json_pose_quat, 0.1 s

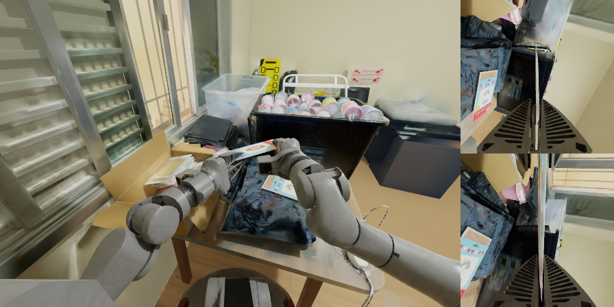R 366 -142 334, 98 1 -22, 22 17 96, 7. L 289 -8 326, 83 -56 -9, 22 17 96, 16. Base. Camera -237 24 649, 86 0 -50, 0 -100 0
{"right": {"position": [0.366, -0.142, 0.334], "rotation": [0.475, 0.500, 0.601, 0.404], "gripper": 0.007}, "left": {"position": [0.289, -0.008, 0.326], "rotation": [0.634, 0.598, 0.430, 0.236], "gripper": 0.016}, "base": [0.000, 0.000, 0.000]}

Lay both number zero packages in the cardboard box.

{"right": {"rotation": [0.474, 0.500, 0.602, 0.404], "gripper": 0.004}, "left": {"gripper": 0.000}}
